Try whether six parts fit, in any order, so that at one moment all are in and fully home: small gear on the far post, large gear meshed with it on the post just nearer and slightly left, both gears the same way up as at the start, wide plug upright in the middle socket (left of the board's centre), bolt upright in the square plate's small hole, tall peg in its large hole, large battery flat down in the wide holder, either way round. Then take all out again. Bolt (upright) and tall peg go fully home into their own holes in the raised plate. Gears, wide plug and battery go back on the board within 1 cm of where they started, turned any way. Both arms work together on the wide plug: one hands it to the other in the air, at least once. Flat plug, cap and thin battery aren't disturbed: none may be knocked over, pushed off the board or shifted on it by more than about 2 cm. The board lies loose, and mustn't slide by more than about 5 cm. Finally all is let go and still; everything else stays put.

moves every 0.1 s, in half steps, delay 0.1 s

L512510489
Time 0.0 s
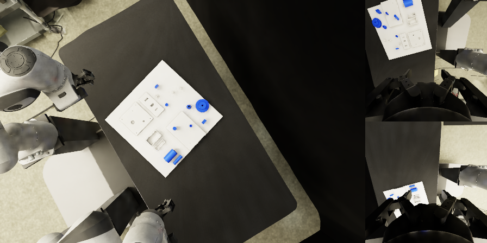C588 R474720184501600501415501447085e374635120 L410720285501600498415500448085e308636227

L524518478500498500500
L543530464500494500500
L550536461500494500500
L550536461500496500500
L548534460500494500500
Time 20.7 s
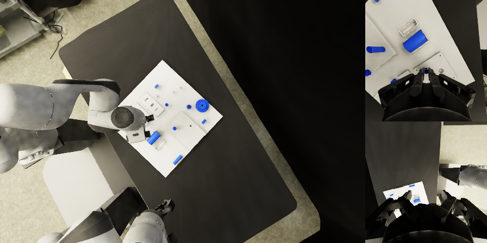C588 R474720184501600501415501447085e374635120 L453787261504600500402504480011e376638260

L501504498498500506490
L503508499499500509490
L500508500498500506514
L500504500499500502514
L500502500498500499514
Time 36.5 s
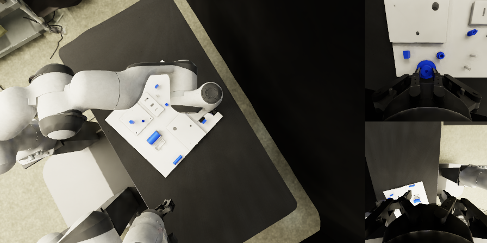C588 R474720184501600501415501447085e374635120 L520789279499600499427500569031e410679271

L497464501
L468446515495500497490
L436444527492500494490
L419468537493500493490
L427488530494500494490
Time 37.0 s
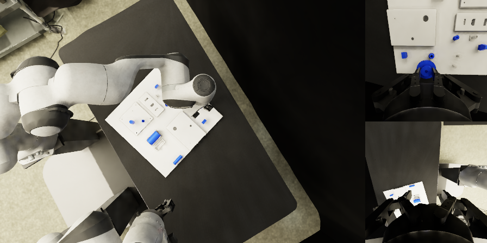C588 R474720184501600501415501447085e374635120 L512779284501600496427503569031e404669273

L438500516494500494490
L466498508496500495490
L461496519496500495490
L458500515495500497490
L448504520493500496490
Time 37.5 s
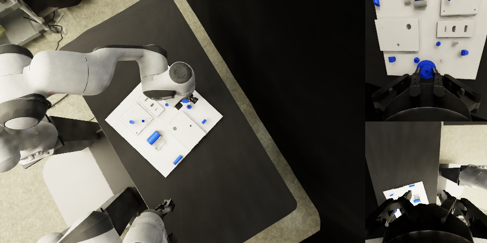C588 R474720184501600501415501447085e374635120 L499779289505600493428508568031e394658277

L456500519496500495490
L481498504
L488504499
L488508504
L484512509
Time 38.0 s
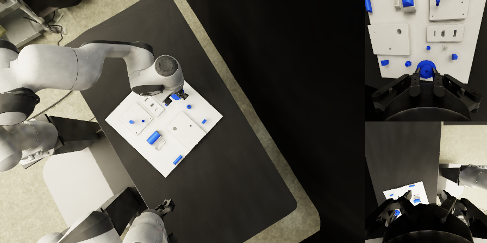C588 R474720184501600501415501447085e374635120 L491780293507599491428511568031e388654279

L486508507
L491504503
L491504503
L489506505
L489506505
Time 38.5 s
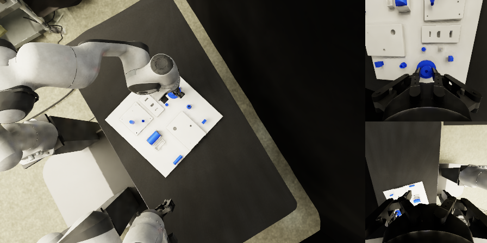C588 R474720184501600501415501447085e374635120 L488782294507599491428511568031e387654280

L494502501
hold
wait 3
L502502501
L502508501497500501490
L502510501
